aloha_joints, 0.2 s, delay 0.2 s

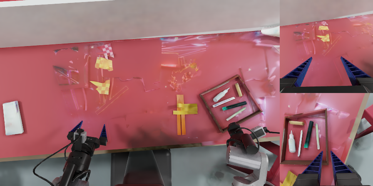R joints 22 -22 -17 -123 -13 75 -32, 209 -475 49, 32 -38 -87, -88 -45 -13, 28. L joints 50 17 -13 -140 11 29 94, 236 210 114, 79 -14 -60, -15 -99 2, 103. Camera 298 4 964, 10 -1 -100, 0 -100 1
[0.868, 0.304, -0.223, -2.450, 0.191, 0.499, 1.634, 1.00, 0.386, -0.391, -0.292, -2.144, -0.230, 1.303, -0.557, 0.27]

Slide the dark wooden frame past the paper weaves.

[0.868, 0.304, -0.223, -2.450, 0.191, 0.499, 1.634, 1.00, 0.370, -0.373, -0.263, -2.065, -0.200, 1.237, -0.560, 0.27]
